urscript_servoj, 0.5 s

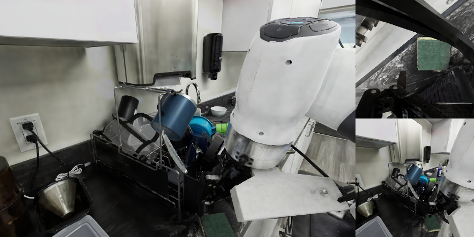R joints 8 -4 36 -153 -23 147 111, 321 265 266, 17 -18 -97, 75 67 1, 88. Camera 246 559 570, 55 -76 -34, -81 -58 -1
servoj([0.1458, -0.0710, 0.6362, -2.6623, -0.3940, 2.5590, 1.9331])
rq_move(0)

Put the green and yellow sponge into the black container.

servoj([0.1351, 0.0534, 0.6328, -2.6249, -0.5799, 2.5841, 2.0627])
